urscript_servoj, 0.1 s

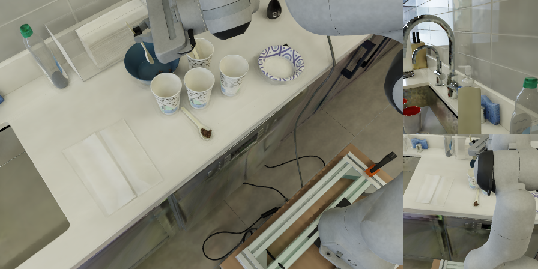R joints -3 14 8 -111 97 126 -79, 670 173 271, 46 86 -23, 88 -47 -1, 10. Camera 173 396 780, 34 -29 -89, -64 -77 1
servoj([-0.0591, 0.2510, 0.1476, -1.9453, 1.6869, 2.1930, -1.3743])
rq_move(223)

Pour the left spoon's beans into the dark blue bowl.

servoj([-0.0234, 0.1337, 0.1675, -2.1225, 1.8756, 2.3602, -1.4880])
rq_move(234)
